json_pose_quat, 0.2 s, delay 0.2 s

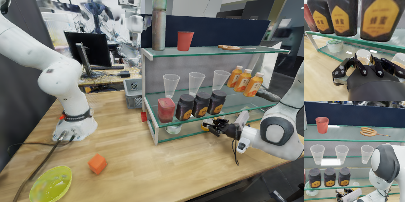R 571 118 66, 87 44 -24, 45 -89 -1, 50. Camera 180 577 537, 80 -25 -55, -28 -96 3
{"arm": {"position": [0.571, 0.118, 0.066], "rotation": [0.146, -0.767, -0.180, -0.598], "gripper": 0.050}}

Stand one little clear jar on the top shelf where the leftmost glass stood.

{"arm": {"position": [0.553, 0.118, 0.079], "rotation": [0.144, -0.765, -0.181, -0.601], "gripper": 0.010}}
